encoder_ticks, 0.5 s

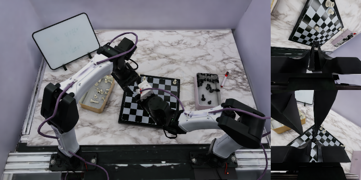R joints 62 90 34 40 32 -5, 272 5 114, 85 45 -26, 51 -83 23, 19. L joints -36 104 93 -64 10 -69, 280 36 160, 11 -29 -95, 54 -79 30, 38. Camera -169 45 953, 48 -1 -88, -2 -100 1
2751,3073,2431,2501,2413,1991,19,1643,3227,3110,1323,2164,1259,38

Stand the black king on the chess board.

2761,3068,2419,2522,2405,1974,0,1643,3227,3110,1323,2164,1259,39
